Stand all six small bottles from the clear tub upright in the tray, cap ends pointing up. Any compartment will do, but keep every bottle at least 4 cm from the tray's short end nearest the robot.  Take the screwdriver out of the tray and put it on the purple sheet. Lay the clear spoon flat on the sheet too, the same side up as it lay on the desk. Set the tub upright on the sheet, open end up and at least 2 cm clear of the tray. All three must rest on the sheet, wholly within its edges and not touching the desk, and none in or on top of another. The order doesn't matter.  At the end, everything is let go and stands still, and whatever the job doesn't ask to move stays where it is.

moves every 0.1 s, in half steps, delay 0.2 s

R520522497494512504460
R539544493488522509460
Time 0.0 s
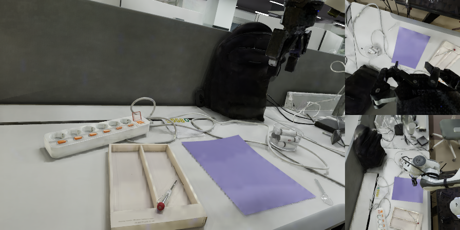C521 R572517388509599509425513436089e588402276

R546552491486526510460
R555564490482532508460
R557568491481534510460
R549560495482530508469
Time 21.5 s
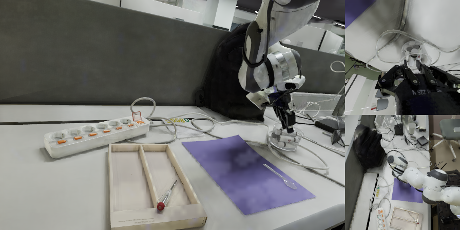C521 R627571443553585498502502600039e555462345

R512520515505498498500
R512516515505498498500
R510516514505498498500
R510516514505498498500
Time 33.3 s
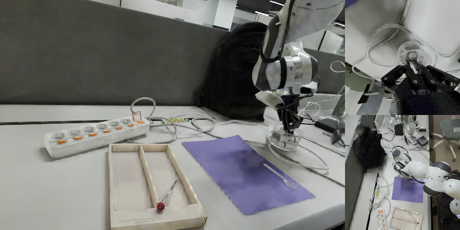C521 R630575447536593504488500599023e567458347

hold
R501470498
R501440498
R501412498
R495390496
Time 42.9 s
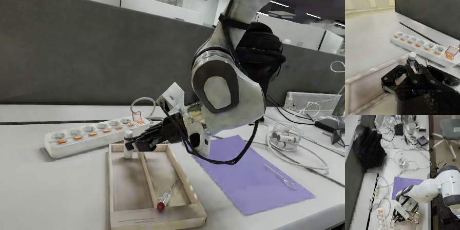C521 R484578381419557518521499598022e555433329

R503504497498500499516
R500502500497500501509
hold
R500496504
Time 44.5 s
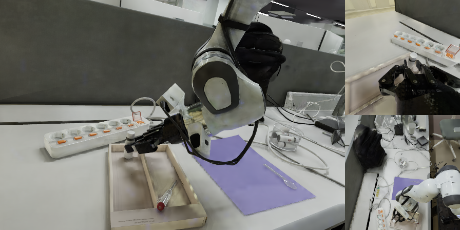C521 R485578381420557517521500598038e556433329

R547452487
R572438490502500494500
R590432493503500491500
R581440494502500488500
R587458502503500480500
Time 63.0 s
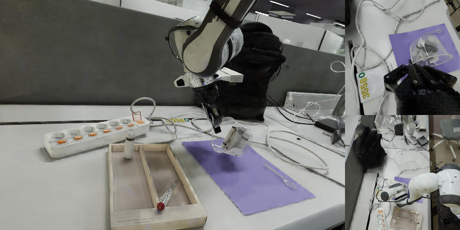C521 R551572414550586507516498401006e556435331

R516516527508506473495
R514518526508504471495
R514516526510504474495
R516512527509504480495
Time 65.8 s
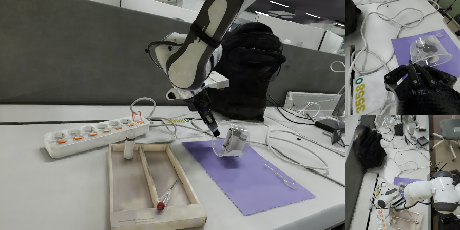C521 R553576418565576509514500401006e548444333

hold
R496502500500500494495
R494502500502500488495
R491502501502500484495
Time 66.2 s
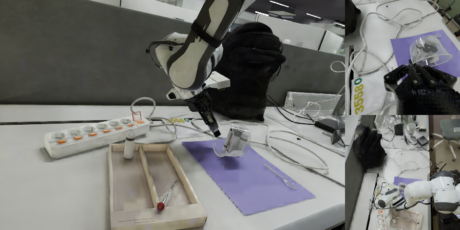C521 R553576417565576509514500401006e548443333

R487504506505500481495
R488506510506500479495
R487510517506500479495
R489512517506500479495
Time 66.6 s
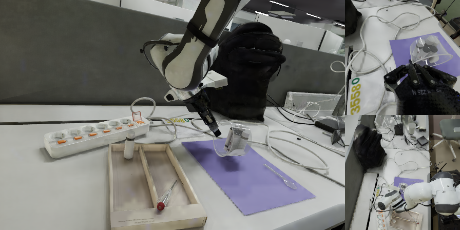C521 R552574415569572509514498401006e546444332

R489514519506500479495
R489514519508502479495
R489514519508502479495
R492514521508500479495
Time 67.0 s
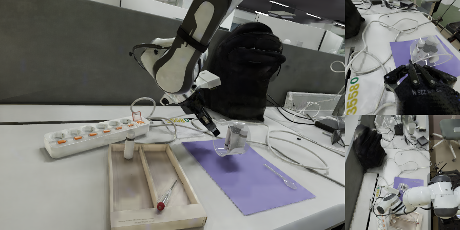C521 R552574414575565510514498401006e543447331

R497514520506500479495
R506514519505500481495
R515514518506500485495
R527516519506500489495
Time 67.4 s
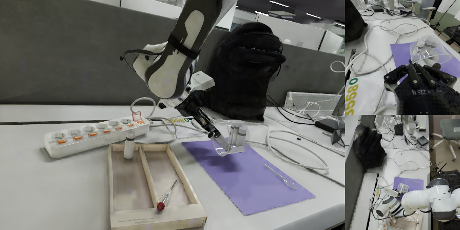C521 R551574414581558511514498401006e540451331

R540514519505500491495
R550514516504500495495
R555516514
R556518510
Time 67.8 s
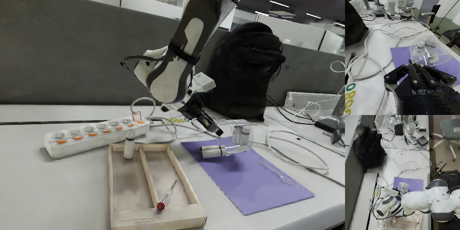C521 R556573416584554511514499401006e539453332

R557520508
R553516507502500501495
R549514505
R537512505503500499495
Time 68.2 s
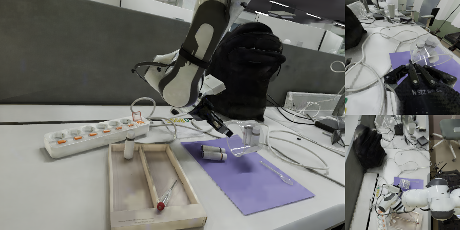C521 R565574417585551511514498401006e540452333

R526512505503498497495
R517512506505498493495
R511514506505498491495
R504514506506498489495
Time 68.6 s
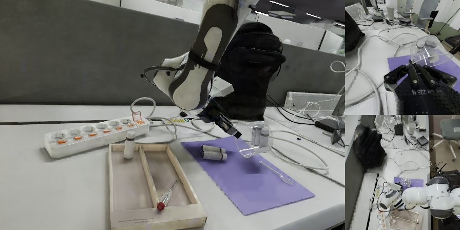C521 R571573418586549510513498401006e542452334

R500512504506498485495
R497512503504500482495
R492512505505500481495
R490512509505500481495
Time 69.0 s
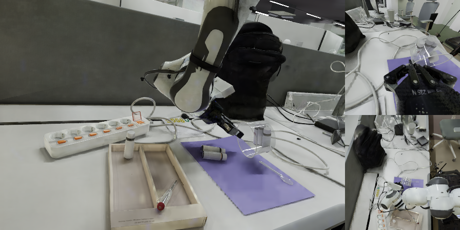C521 R573573417588546511514498401006e541453334

R489514513507498481495
R490514516507498481495
R490514516507498481495
R494514515507498481495
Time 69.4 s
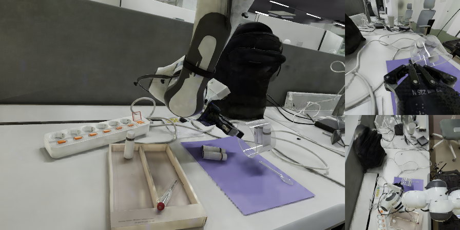C521 R572572416591539512513498401006e538456333

R497514514506500483495
R504514512506500485495
R511514510504500489495
R518514509503498491495
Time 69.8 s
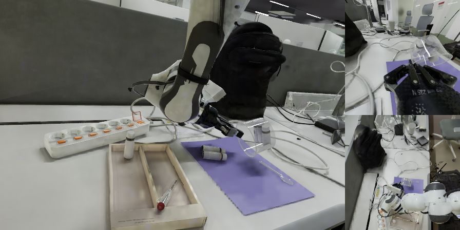C521 R572572416594533512513498401006e536459333

R523512506505498493495
R531512503504498495495
R536514496
R541512494503498503495
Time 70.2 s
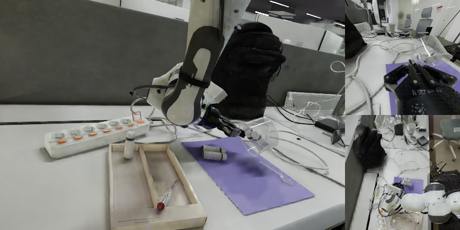C521 R575571417595529512513499401006e536460333

R543512492501498509495
R532512495500498511495
R526508493501498515495
R522508493500498517495
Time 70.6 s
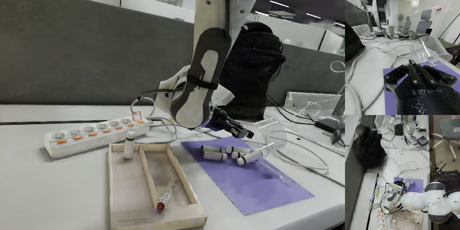C521 R582570416595527512513499401006e537459333

R519510494500498517495
R517510494501500515495
R515512495501500515495
R512514496501498513495
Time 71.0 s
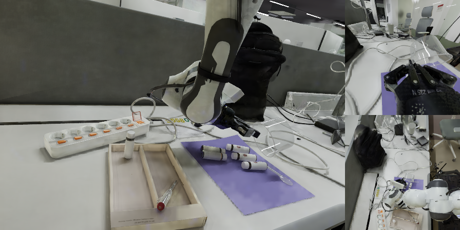C521 R586569415594531512513499401006e539454333

R511514498501498513495
R511514498500498513495
R506516500500498511495
R502516501501498509495
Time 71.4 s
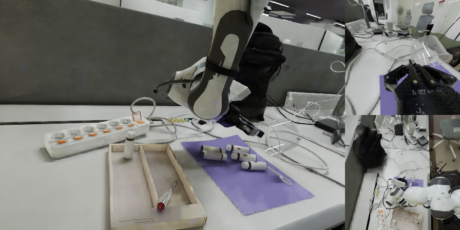C521 R588568414593535512513499401006e541451333

R497518503502498507495
R494520504502498507495
R494520504502498507495
R494520504502498507495
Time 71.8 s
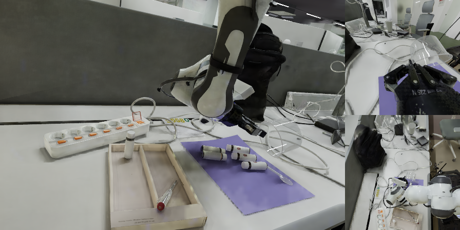C521 R589567414592536511513499401006e543449332

R497518503
R499512504
R499508502
R499506502
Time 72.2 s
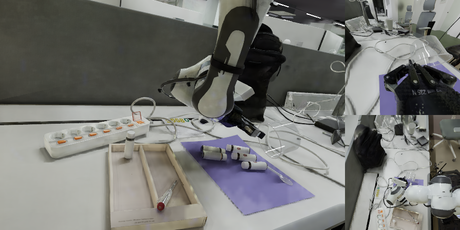C521 R589568414592538512514499401006e543449332

R497504501
hold
hold
hold
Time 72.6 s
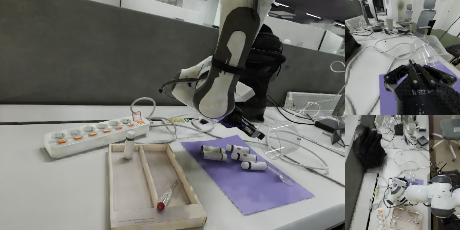C521 R589569414591539512514500401006e543449333

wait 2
R499496502499500504495
R499494502498500510495
R497484501497500525495
R496474499494500538495
R495464492490500550495
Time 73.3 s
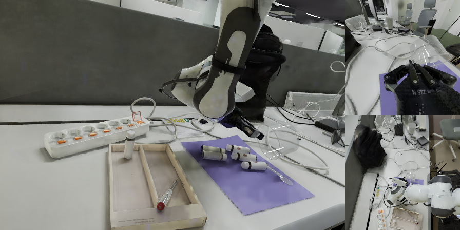C521 R589570415590541513514501401006e544448333

R494458483488500555495
R489464472485500558495
R481474465484500560495
R473478458484498560495
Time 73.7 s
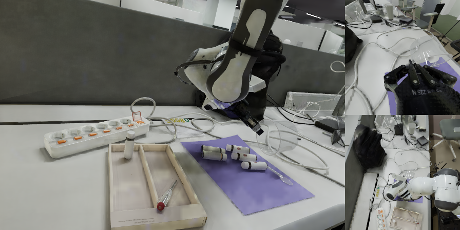C521 R588567418580559513515502401006e552439332

R468478459486498561495
R465474457487498559495
R464470459487496559495
R463470461487496559495
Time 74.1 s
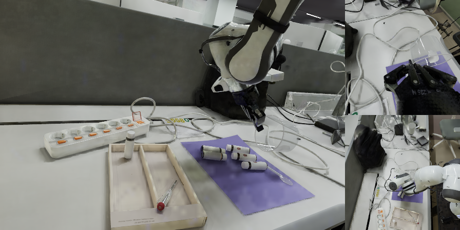C521 R585564416560580510514502401006e564428328

R464472463487496559495
R464476465487496559495
R463478467488494557495
R463484463489494558495
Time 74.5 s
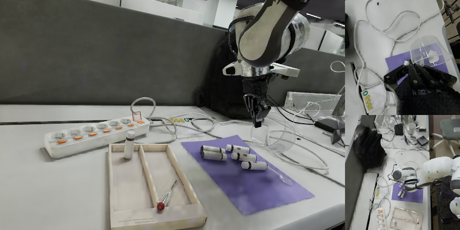C521 R581560413535594505514500401006e574421323

R463488461489494558495
R465494455489494558495
R467498452490494556495
R465502449490494556495
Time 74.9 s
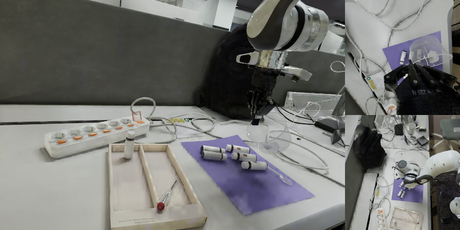C521 R576558409507600499515498401006e582418320

R462504446490494556495
R461504445488494557495
R458506446488494557495
R455510449488494557495
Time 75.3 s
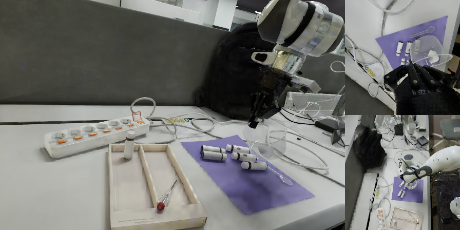C521 R572559403480598494517497401006e589417319

R451516452489496558495
R451524454489496558495
R451528454490496556495
R463536450493496549495
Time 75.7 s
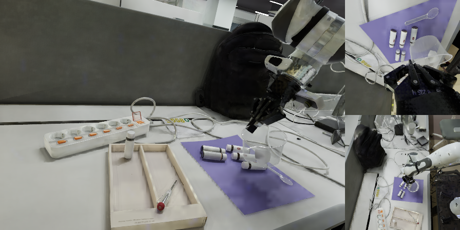C521 R567559395456589487519495402006e595418319

R471538451494498538495
R478534460498500529495
R480532467501500522495
R482526474502500518495
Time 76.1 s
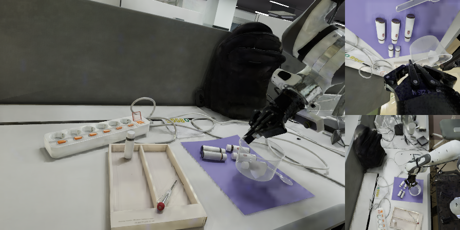C521 R564565387440578482522494403006e602422323

R484524479501500515495
R487516489502500511495
R487518495503502510495
R489518500503502510495
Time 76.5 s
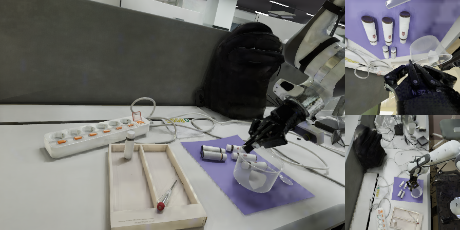C521 R563569382436574480523494403006e604425325

R489520502504502508495
R490524505504502508495
R491524507504502506495e520522514
R492526510506502507495e522524515
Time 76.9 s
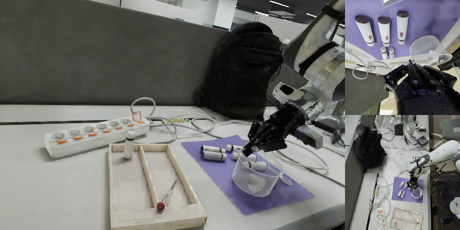C521 R563571381435573479523493403006e605426326

R494520511504502506495
R497516508504502506495
R497516508505500504495
R495516507
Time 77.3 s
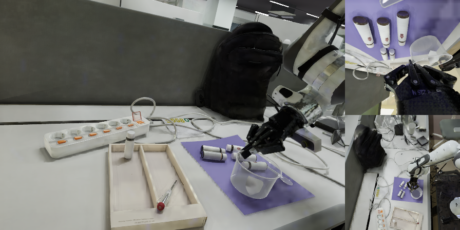C521 R562572381434573481522494403006e607427326

R495516507
R495516507
R496514505
R497512503
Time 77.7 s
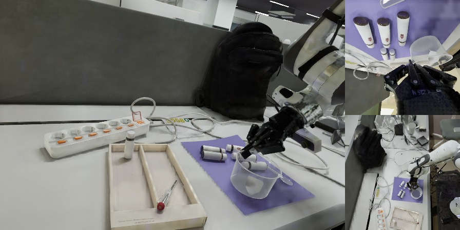C521 R562572381434573481522494403006e608427327

R497510501
R498508499
R498508499
R498508499
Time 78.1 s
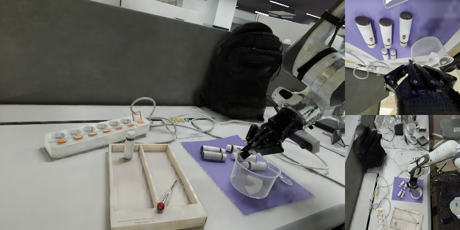C521 R562573382434572482523496403006e608428327

R498508499499502502540
R498508499499502502540
R498506499499502502540
R499500502499502502540
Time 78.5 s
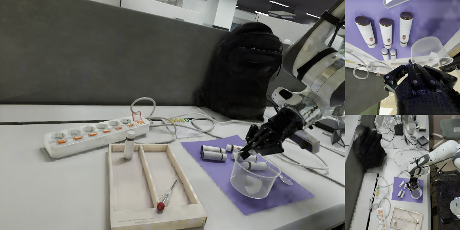C521 R562574382433572482523496403013e608429327

R502490505500502500540
R504486506500500500538
R503488503500500500529
R503488499498500499520
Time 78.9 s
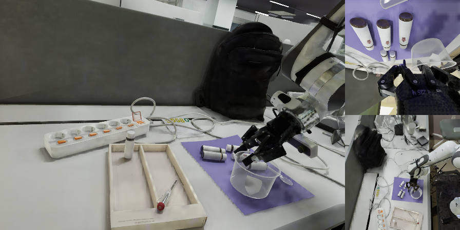C521 R561576382433572482522497403049e609430329

R500490494498500499510
R501490492
R499490491
R499494491
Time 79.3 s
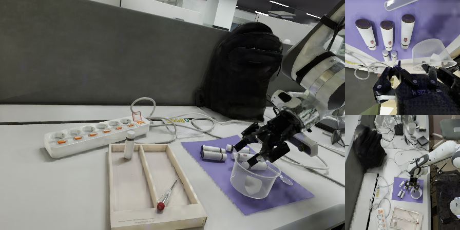C521 R562575383433572483522497402074e609430328

R499496491
R498500493
R498500495
hold
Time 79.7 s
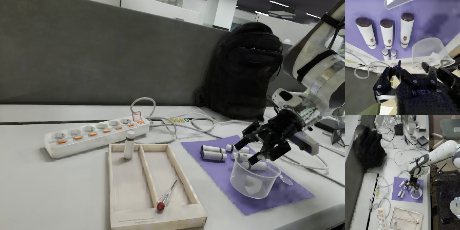C521 R562574383432572482522497403073e608429328

hold
hold
hold
hold
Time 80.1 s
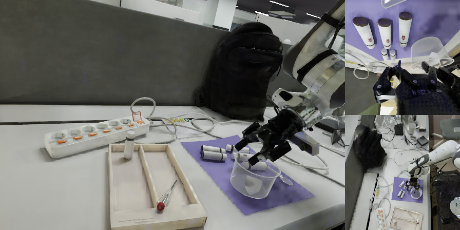C521 R562574382433572482522496403073e608429327

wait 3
R502472501
R501442503
R491434512501502496500
R484436520503504491500
R469474533504508484500
R454510543505512481500
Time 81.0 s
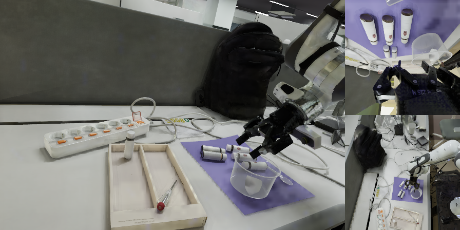C521 R562569384433572483521496402073e606426325

R449540552506514477500
R460544541504512482500
R465548538504510484500
R473546539504510489500
